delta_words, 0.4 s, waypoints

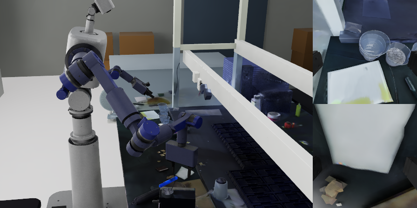R 117 875 1442, 0 100 1, 84 0 -54, 77. L -33 738 2205, 78 62 9, 13 -2 -99, 82. Camera 869, 0 34 94, 100 0 0

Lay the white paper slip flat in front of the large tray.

R down 10 near 3 tipaway 0 open 1 L right 0 close 1
